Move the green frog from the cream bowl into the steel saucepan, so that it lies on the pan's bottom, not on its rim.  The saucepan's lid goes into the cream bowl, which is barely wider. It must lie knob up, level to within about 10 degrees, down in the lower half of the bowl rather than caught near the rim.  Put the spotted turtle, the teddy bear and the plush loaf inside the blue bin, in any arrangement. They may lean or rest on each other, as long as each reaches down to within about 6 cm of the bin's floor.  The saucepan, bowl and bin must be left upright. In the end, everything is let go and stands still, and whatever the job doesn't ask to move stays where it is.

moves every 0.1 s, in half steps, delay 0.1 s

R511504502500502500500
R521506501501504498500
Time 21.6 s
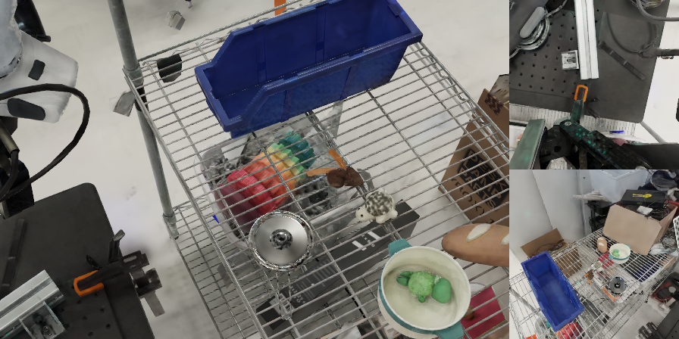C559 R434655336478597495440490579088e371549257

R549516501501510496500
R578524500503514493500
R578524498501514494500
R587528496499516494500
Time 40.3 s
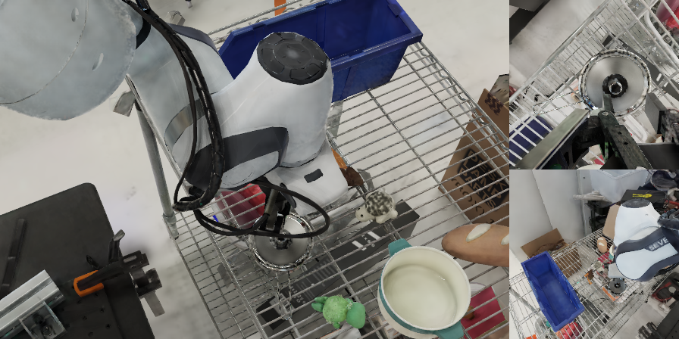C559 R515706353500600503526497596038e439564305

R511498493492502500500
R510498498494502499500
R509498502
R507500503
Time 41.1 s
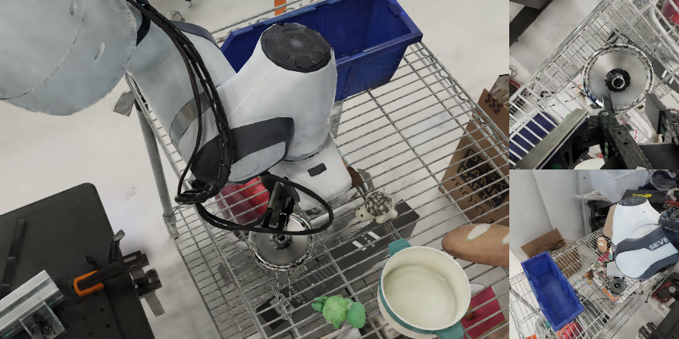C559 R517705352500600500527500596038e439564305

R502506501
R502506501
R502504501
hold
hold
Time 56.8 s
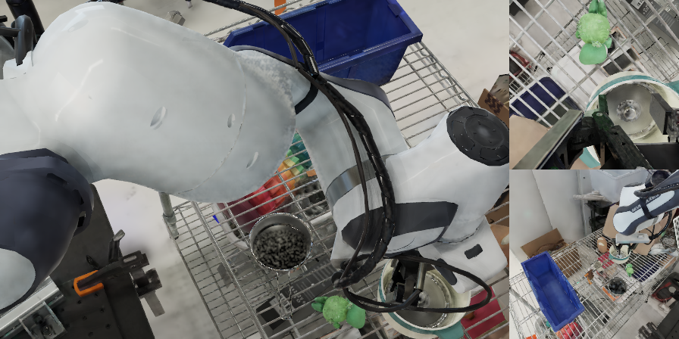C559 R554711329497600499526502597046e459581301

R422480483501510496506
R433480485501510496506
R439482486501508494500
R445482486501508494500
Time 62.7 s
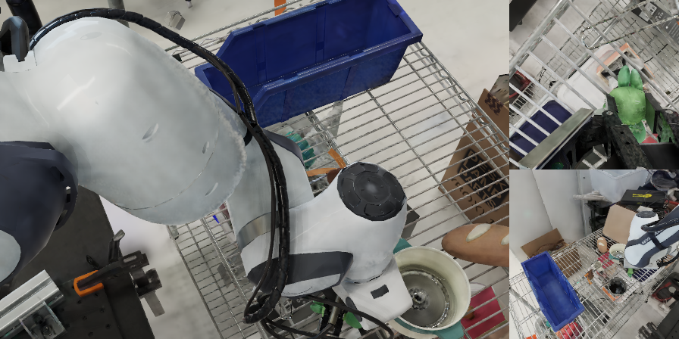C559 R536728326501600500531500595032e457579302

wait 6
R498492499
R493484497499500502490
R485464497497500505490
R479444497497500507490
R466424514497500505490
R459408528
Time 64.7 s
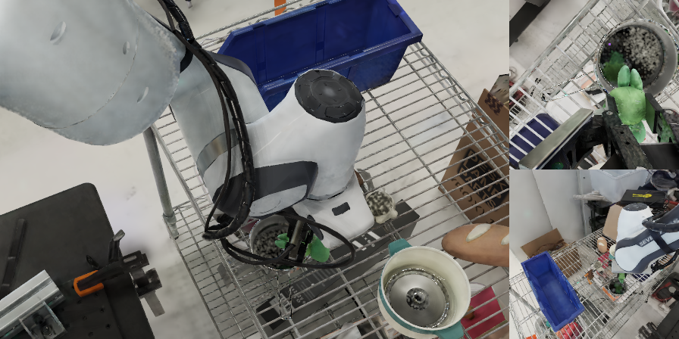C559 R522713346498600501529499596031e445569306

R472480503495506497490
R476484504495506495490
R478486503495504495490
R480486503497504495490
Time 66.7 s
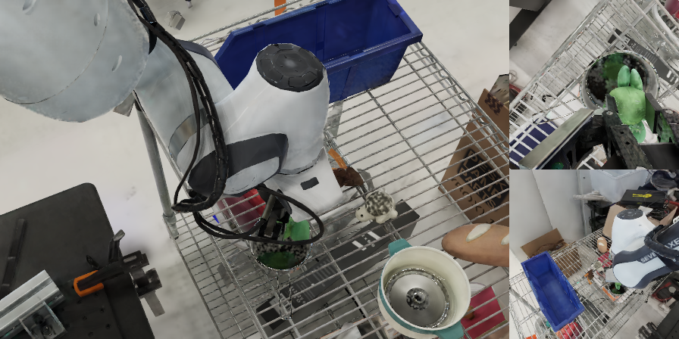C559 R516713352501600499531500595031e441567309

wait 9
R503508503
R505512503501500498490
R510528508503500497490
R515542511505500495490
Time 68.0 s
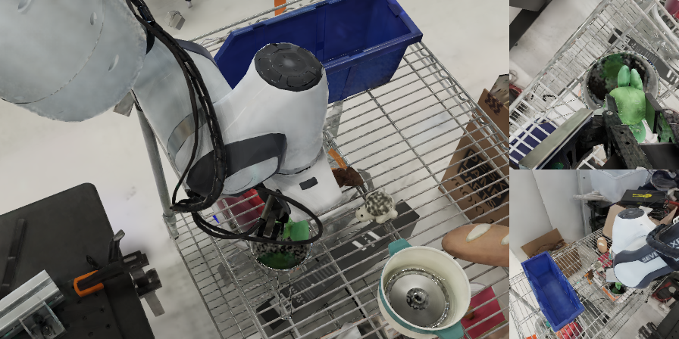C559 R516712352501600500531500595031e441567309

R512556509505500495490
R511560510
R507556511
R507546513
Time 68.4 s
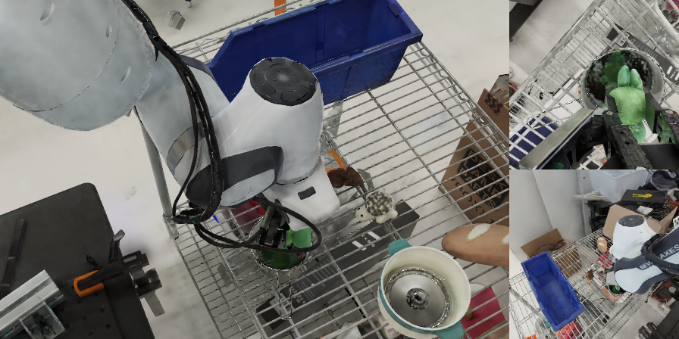C559 R517718351504600500531499595031e443570311

R508538517
R510530518
R506524517505500503490
R503522512503502505490
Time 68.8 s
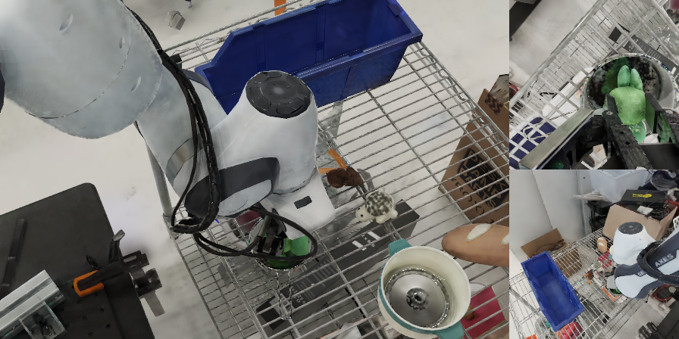C559 R516723351504600499531500595031e445572312

R498520509501502506490
R498520509502502508490
R498516511501502506490
R501514512503502505490
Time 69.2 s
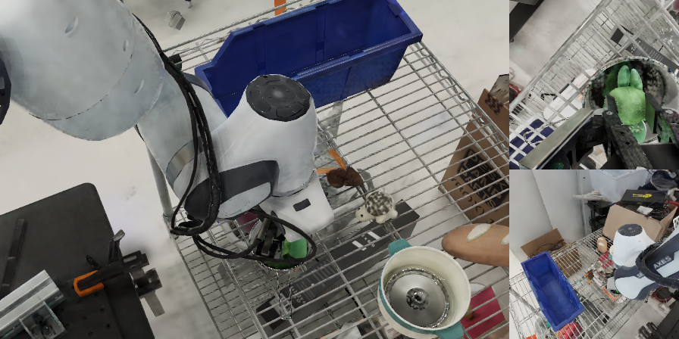C559 R515724350503600498531501595031e445573313

R503510512503502505490
R503510514503502505490
R503510514503502505490
R503510514503502505490
R503508514503502505490
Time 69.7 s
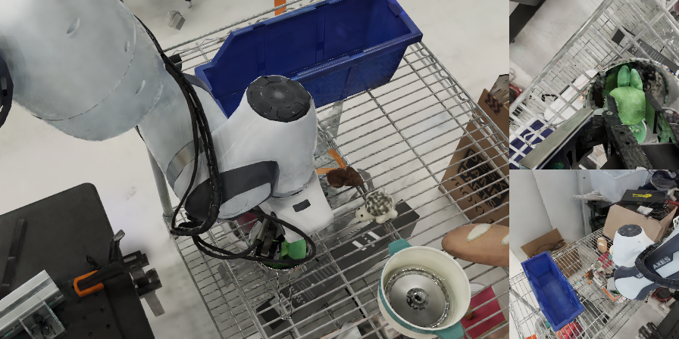C559 R515725351503600498531501595031e446574313

R502508510
R503504503
hold
hold
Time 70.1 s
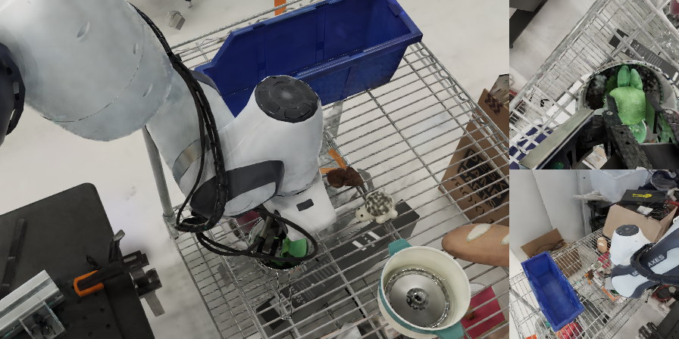C559 R516726352501600499532500595031e447575313

hold
hold
R496498501
hold
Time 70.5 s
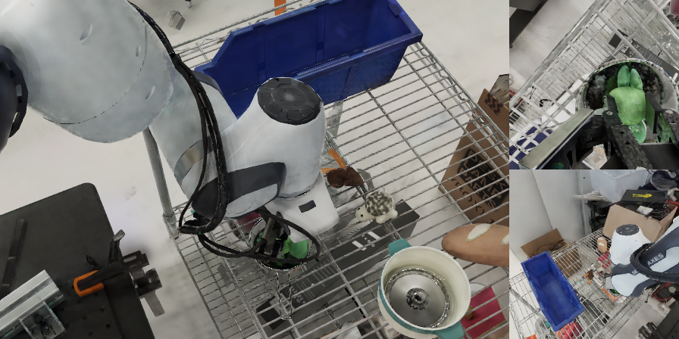C559 R516726352500600500532500595031e447575313

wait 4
R498498499500500500522
R498498499500500500522
R498498499500500500522
R498498499500500500516
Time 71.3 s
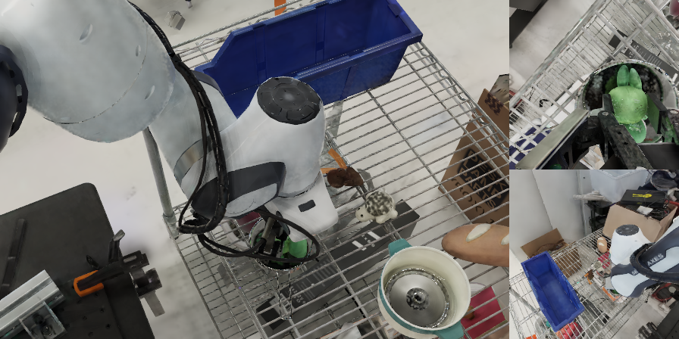C559 R516726352500600500531500595042e447575313

R498498499500500500508
hold
hold
hold
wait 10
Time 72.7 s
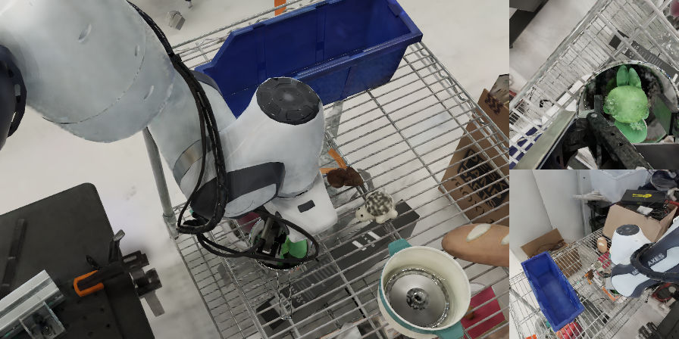C559 R515726352500600500531500595054e447575313

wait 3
R498492499
R495482495498500500500
R493462496497502503500
R490444494495506505500
R503436503495518503500
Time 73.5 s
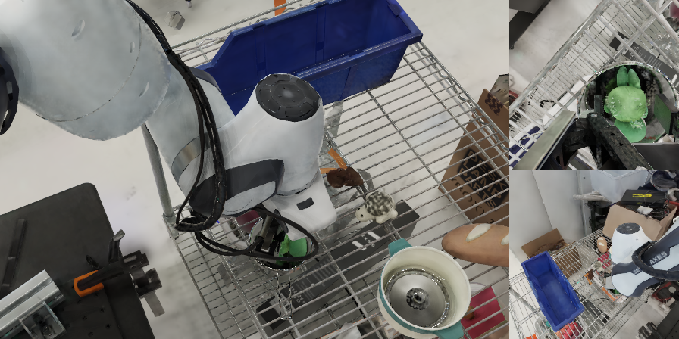C559 R515723352499600500531501595054e446573312

R515436513496528501500
R529452526496542499500
R540470538498552499500
R552486545498558499507
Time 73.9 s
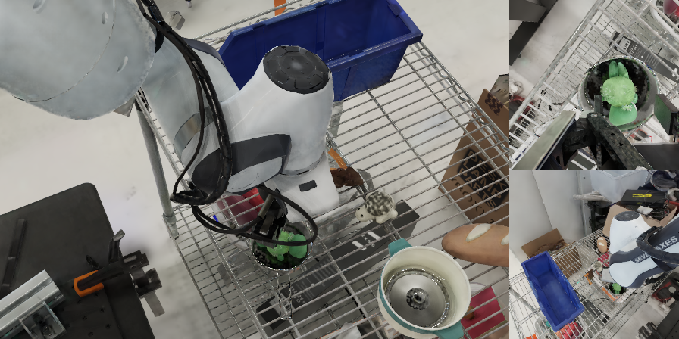C559 R516714354498600499542501591054e442569311

R557496550498560499507
R563504551496562499508
R568510552493562497500
R570514553493562497500
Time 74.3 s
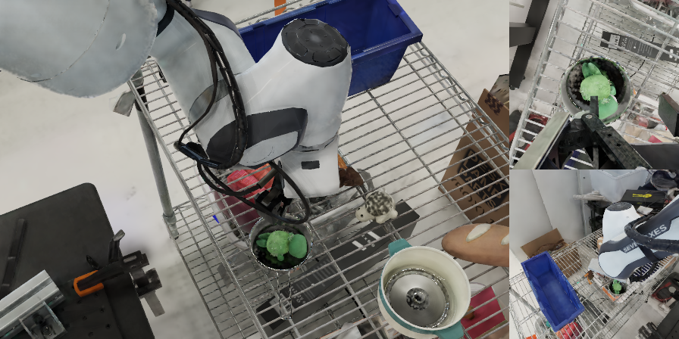C559 R520710360498600501565501576062e441570313

R571516555493562497500
R571516555493562497505
R571516555493562497505
R571516555493562497506
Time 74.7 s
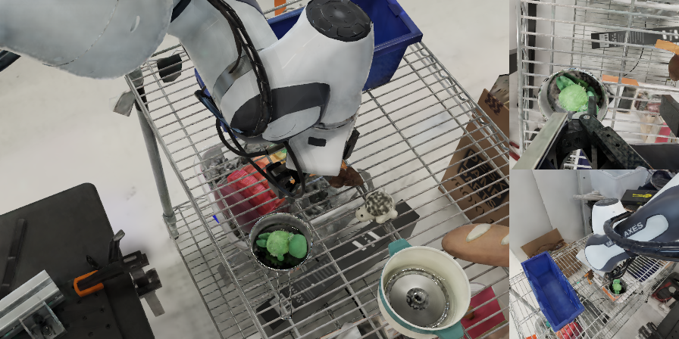C559 R527708367498600501584501554066e443575318

R571514555495562497500
R568516552495560497500
R562516547493556497500
R555518540493546497500
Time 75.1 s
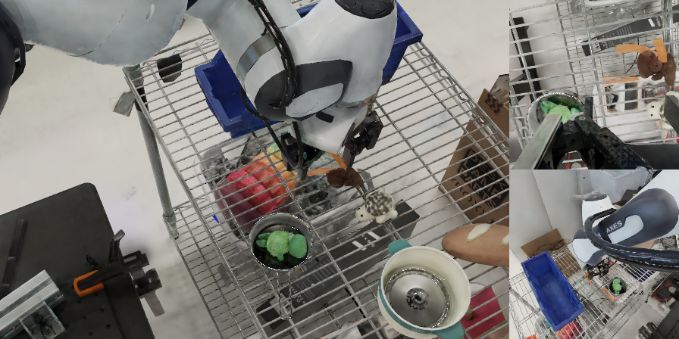C559 R533707374498600501596502528070e444581322

R550520536493540497505
R544520531493534497505
R541520525493530497500
R538520522493528497500
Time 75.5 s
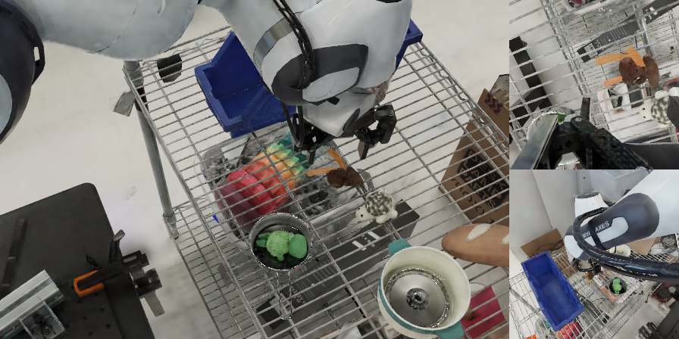C559 R538706378498600501600502509075e446586324

R536520520495524497500
R536518520497520497500
R533518519497518497500
R530518513495514497500
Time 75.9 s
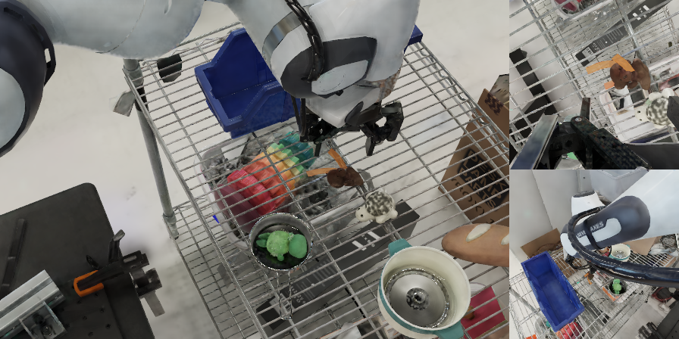C559 R540706381498600502600502501075e447588325

R525520511495510497500
R522522507495508497500
R520522506495508497500
R517522504495508497500
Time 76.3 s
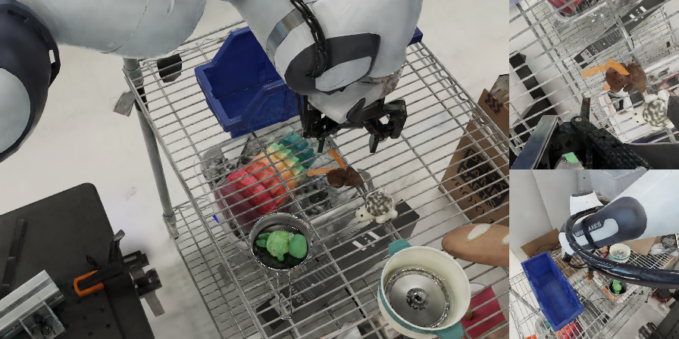C559 R541706381498600502600502500075e447590326

R517520504495506497500
R517518504495504497500
R514512505
R510504506
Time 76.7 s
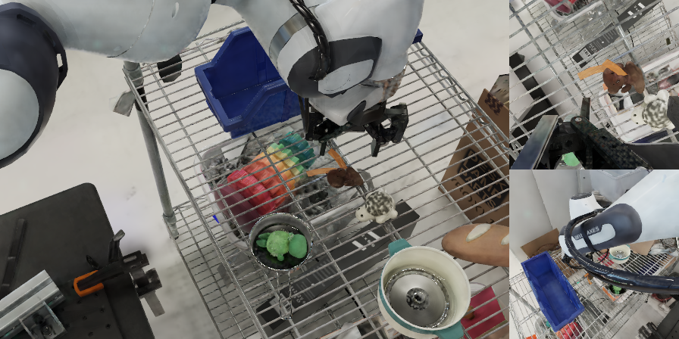C559 R542708381499600500600501497075e448592327

R505498503
R502494501
R500494498
R499494496
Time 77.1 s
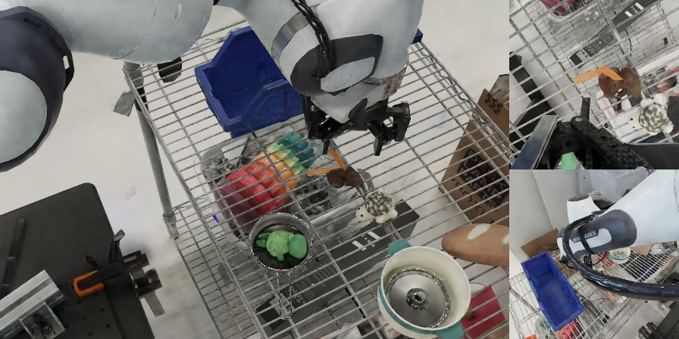C559 R543709383500600500600500497075e448594328

R497498495
R497498495
R497498495
R497498495
R497498495
R497498495
R497502497500496500500
R500506498502494500500
R503520503503484497500
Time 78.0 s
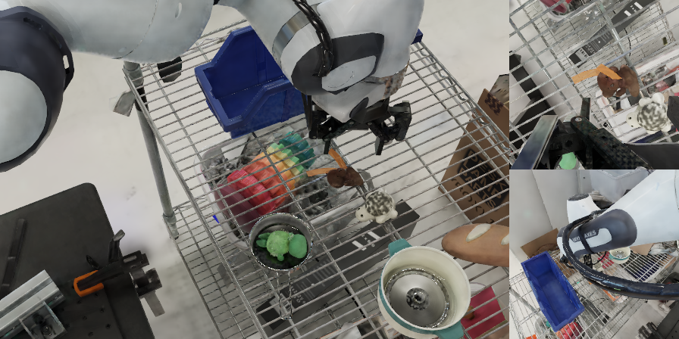C559 R544709382500600499600500497075e448594328

R508532508503474495500
R511552512505470495500
R514572515505468495500
R513580511505474495500
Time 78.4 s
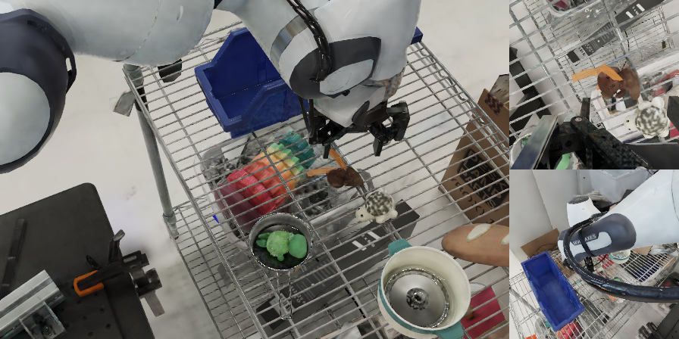C559 R543711382501600499600499506075e449595328

R515578511505482497500
R515566513505488497500
R518544514505490497500
R519534518507492496500
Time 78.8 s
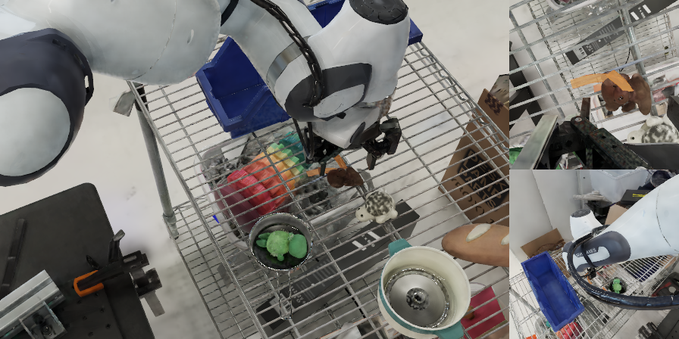C559 R543721381501600498599499513075e450600329

R519530518507492496500
R519528518507494496500
R518526516507494496500
R513526513506494499500
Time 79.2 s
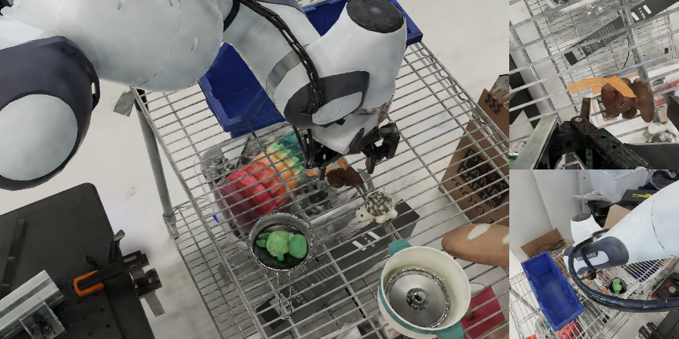C559 R543724382502600498599499514075e451602329

R509524510504494501500
R504522507503494503500
R504520507503496503500
R504518509503496503500
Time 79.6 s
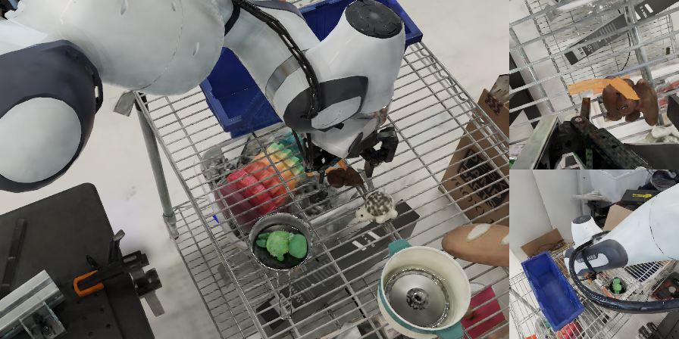C559 R543726381501600498599499514075e451603329

R507514511503496503500
R507512511504496501500
R509510512504496501500
R509510512504496501460
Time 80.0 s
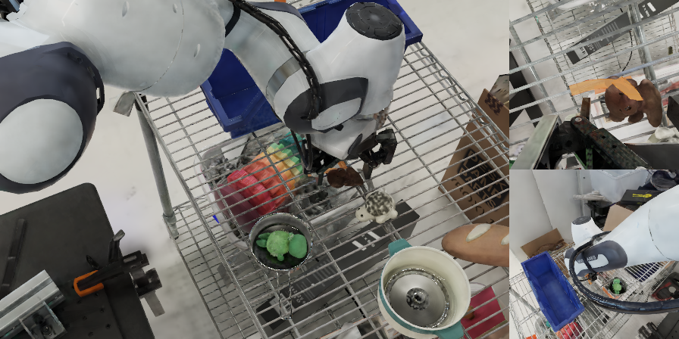C559 R542727381500600497599500514075e451604329

R509510512504496501460
R508510508504496501460
R506508507502496501460
R503504503502498500460
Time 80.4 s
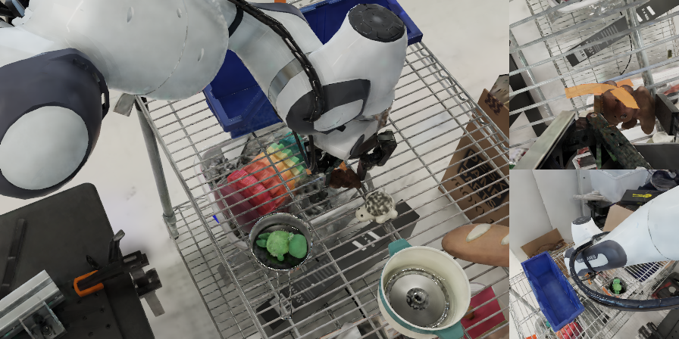C559 R543728382500600499599500515050e452605329

R501502504500498500460
R499500502500498500460
R499498502500500500460
R498498500500500500460
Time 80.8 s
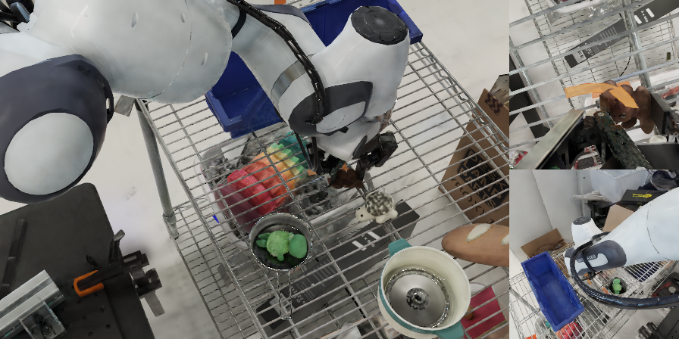C559 R544729382500600499599500516044e453606329

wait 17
R495490495499500502490
R490482494
R488456491497500505490
R485430489495500505490
R484400502497500503490
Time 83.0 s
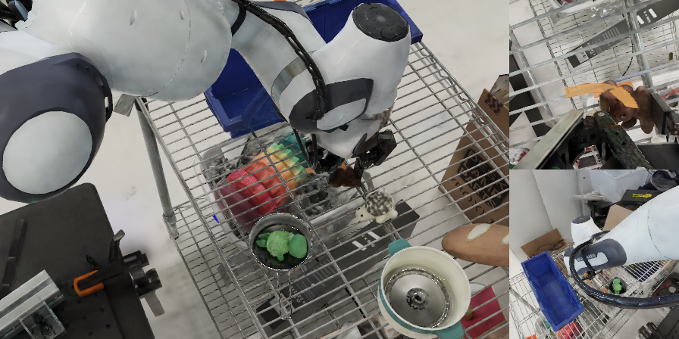C559 R543727383498600499599502516044e452604328

R485378514498502499490
R478370538500502492490
R470372554500502490490
R463378570501504485490
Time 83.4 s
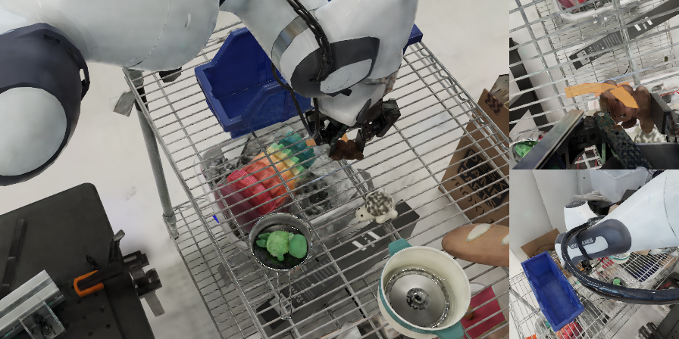C559 R541711388499600501598501517044e449597328

R462384581501506485490
R463394585500506484490
R465402588500506484490
R475430586502506483490
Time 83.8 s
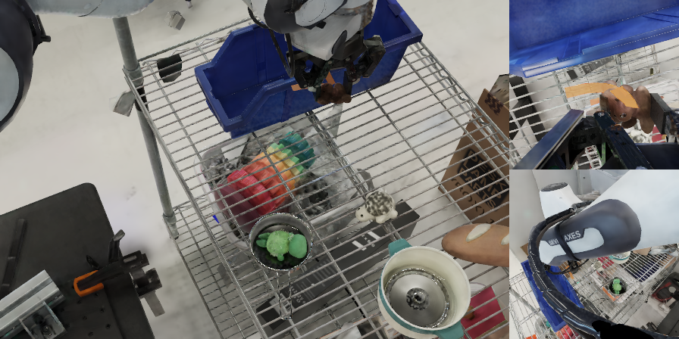C559 R535694403505600503598494518044e442590330

R483452586502506483490
R494472579504506483490
R507486554503506485490
R516500552502506483490
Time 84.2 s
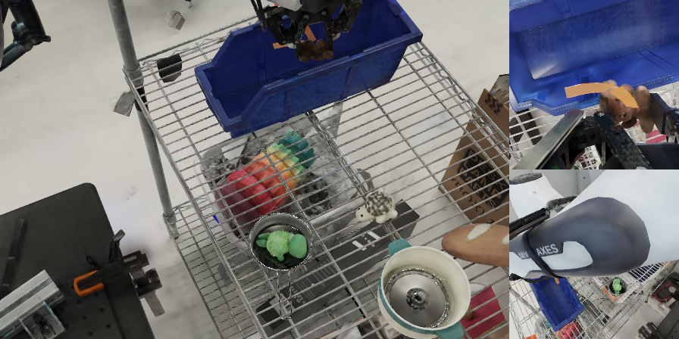C559 R528686416510599506598489517044e437588333

R522508550502506483490
R525514554502506483490
R523514552502506483490
R524512548502506483490
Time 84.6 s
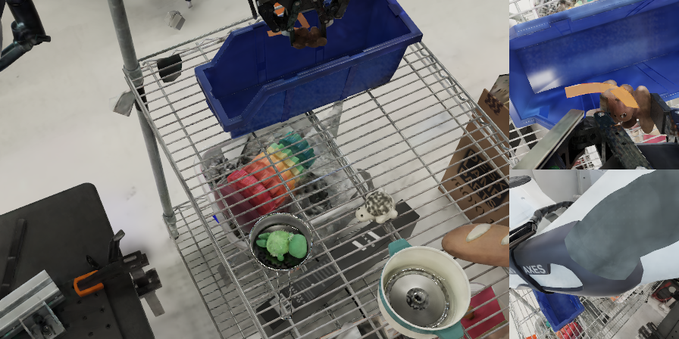C559 R527686421513599507598486516044e436589335

R524510542503504485490
R526506531503504487490
R527504528503504487490
R527504527503504487490
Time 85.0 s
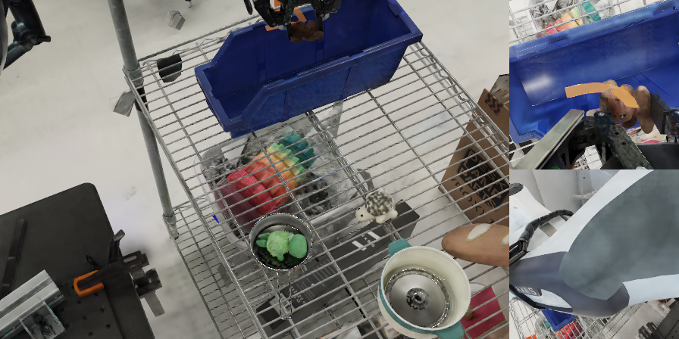C559 R526687426516598508597483516044e435592337

R523504529503504487490
R522504532503504487490
R521504530501504487490
R522504524502504489490
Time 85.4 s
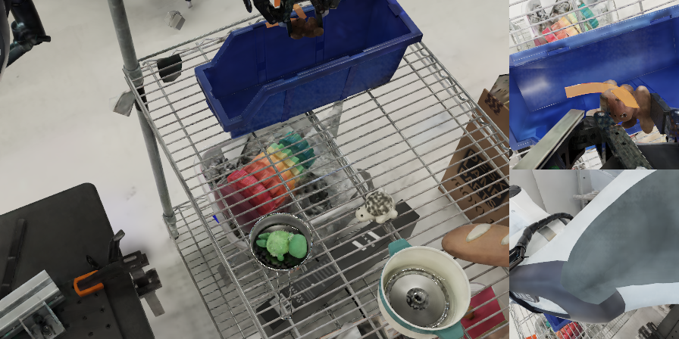C559 R526688428517598509597482516044e435593337

R525504519502504489490
R526504514500504490490
R526502512500506490490
R524502513502506491490
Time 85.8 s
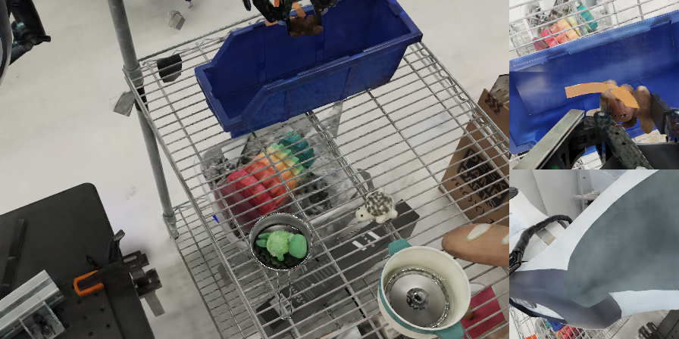C559 R527688429519598509597480515044e435595338

R519502512500504492490
R512504509
R508502506
R503500503
